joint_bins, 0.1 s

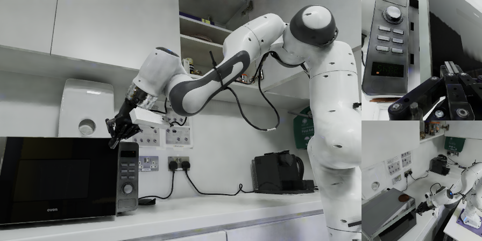R joints 45 -9 13 -128 -48 154 68, 360 523 231, 64 34 -69, -47 88 0, 0. Camera -349 605 119, 88 -40 26, -40 -91 -4

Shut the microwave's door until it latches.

127 130 127 131 126 128 129 0
